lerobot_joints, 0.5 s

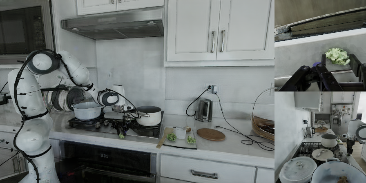R joints -13 -7 18 -142 -2 138 -28, 469 30 20, 3 -5 -100, -54 84 -6, 44. Camera 52 -815 476, 54 83 -16, 84 -55 -1
{"j1.pos": -12.9, "j2.pos": -6.8, "j3.pos": 17.6, "j4.pos": -142.2, "j5.pos": -1.8, "j6.pos": 137.6, "j7.pos": -27.9, "grip.pos": 50}

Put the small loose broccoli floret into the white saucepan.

{"j1.pos": -13.1, "j2.pos": -5.6, "j3.pos": 17.7, "j4.pos": -142.2, "j5.pos": -1.7, "j6.pos": 138.3, "j7.pos": -23.0, "grip.pos": 59}
